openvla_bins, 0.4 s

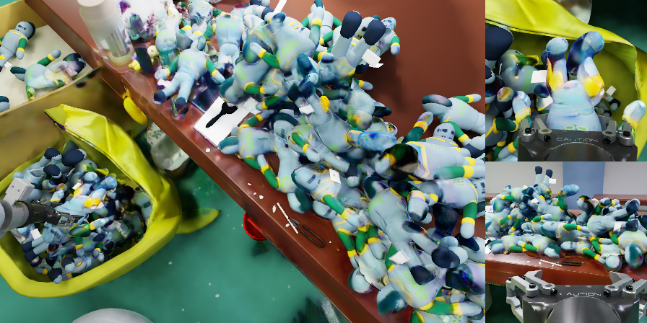R 22 336 541, 54 -60 60, 83 51 -24, 101. L -529 157 968, 19 12 98, 87 43 -22, 73. Camera 785, -1 -43 -90

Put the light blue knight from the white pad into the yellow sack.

128 128 128 128 128 128 255 128 128 128 129 128 129 255
